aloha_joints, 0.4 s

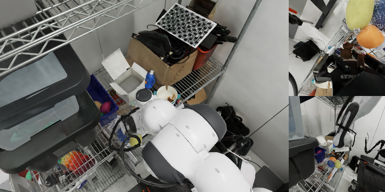R joints 17 43 -19 -118 22 163 27, 590 -59 31, 8 -10 -99, 71 70 -2, 67. Camera 181 236 1098, 44 -30 -85, -56 -83 1
[0.299, 0.753, -0.328, -2.061, 0.383, 2.842, 0.478, 0.76]

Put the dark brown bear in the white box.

[0.256, 0.788, -0.291, -2.007, 0.415, 2.840, 0.438, 0.76]
